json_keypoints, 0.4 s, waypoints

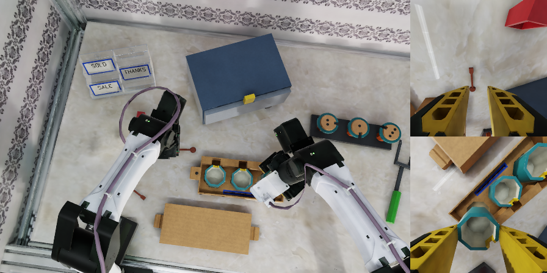R 307 -87 87, -11 18 -98, 69 72 6, 58. L 379 203 66, 14 -4 -99, 98 11 14, 26. Camera 188 83 946, 24 3 -97, 13 -99 0
{"right": {"points": [320.1, -108.6, 204.0, 280.4, -114.9, 84.5, 333.9, -58.7, 89.0]}, "left": {"points": [361.3, 207.6, 184.5, 401.5, 205.3, 69.1, 355.9, 200.3, 62.6]}}

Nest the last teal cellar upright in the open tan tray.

{"right": {"points": [320.2, -108.5, 204.0, 294.6, -100.1, 85.6, 320.1, -73.3, 87.8]}, "left": {"points": [360.8, 211.3, 171.9, 392.2, 211.0, 53.9, 347.1, 206.1, 50.6]}}
